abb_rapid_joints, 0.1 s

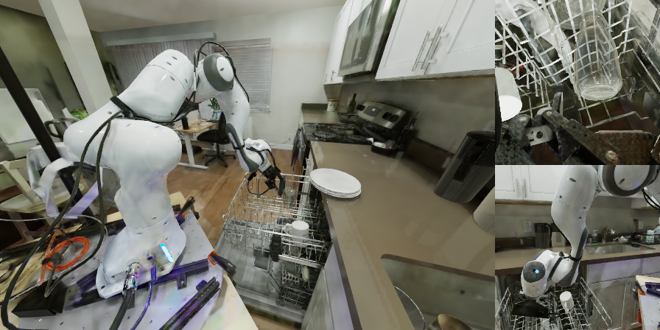R joints 37 53 -24 -106 -70 161 157, 647 98 -128, 47 -44 -76, 85 47 26, 88. Camera 27 -416 404, 52 72 -45, 81 -59 0
MoveAbsJ [37.1,53.1,-24.4,-105.9,-69.6,161.0,157.5], vmax, fine, tool0;
g_MoveTo 88.2;

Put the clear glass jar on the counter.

MoveAbsJ [36.8,53.2,-24.4,-105.7,-69.4,161.2,157.2], vmax, fine, tool0;
